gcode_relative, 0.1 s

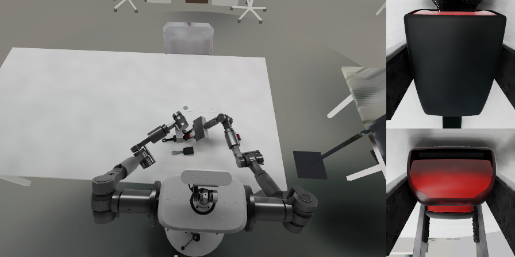R 531 92 27, -11 68 -72, -98 -17 -1, 50. L 521 155 18, 0 1 -100, -98 -19 0, 50. Camera -109 40 1359, 47 1 -88, 5 -100 1

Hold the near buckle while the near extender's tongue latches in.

T1 G91 G1 X-0.7 Y1.1 Z0.6 A0.0 B0.0 C0.0 S38.4
T2 G91 G1 X0.0 Y-0.7 Z0.2 A0.0 B0.0 C0.0 S44.1
